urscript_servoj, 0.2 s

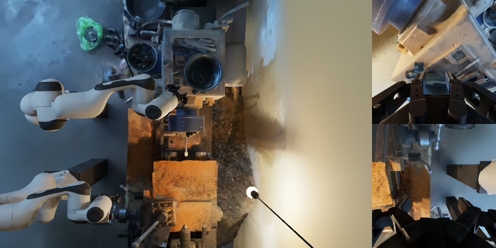R joints 0 -39 -1 -154 0 111 45, 321 -253 309, -5 1 -100, -100 1 5, 85. L joints -32 14 34 -100 19 134 79, 711 306 388, 38 36 -85, -71 70 -2, 36. Camera 689 141 1981, 3 0 -100, 100 1 3
servoj([-0.0087, -0.6893, -0.0139, -2.6854, -0.0007, 1.9445, 0.7861]) # right
rq_move(0) # right
servoj([-0.5516, 0.2452, 0.5887, -1.7443, 0.3309, 2.3389, 1.3795]) # left
rq_move(148) # left

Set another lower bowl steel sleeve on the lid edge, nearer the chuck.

servoj([-0.5930, 0.0809, 0.5993, -1.9122, 0.4386, 2.3047, 1.3001]) # left
